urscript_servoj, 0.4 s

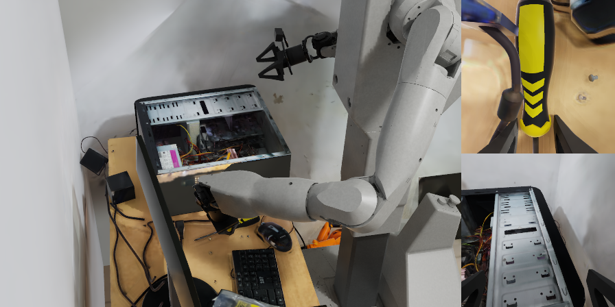R joints 56 0 -17 142 -13 -17 3, 291 -333 276, 93 -12 -35, -13 -99 1, 89. L joints 36 35 -67 -79 -31 -39 70, 476 106 15, -28 -24 -93, -27 95 -17, 32. Camera 710 1478 1378, -14 -78 -62, -98 17 0
servoj([0.9802, -0.0033, -0.2970, 2.4780, -0.2229, -0.3020, 0.0521]) # right
rq_move(2) # right
servoj([0.6210, 0.6187, -1.1657, -1.3779, -0.5451, -0.6867, 1.2188]) # left
rq_move(164) # left

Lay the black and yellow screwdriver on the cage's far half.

servoj([0.6186, 0.6237, -1.1686, -1.3840, -0.5415, -0.6876, 1.2147]) # left
rq_move(255) # left
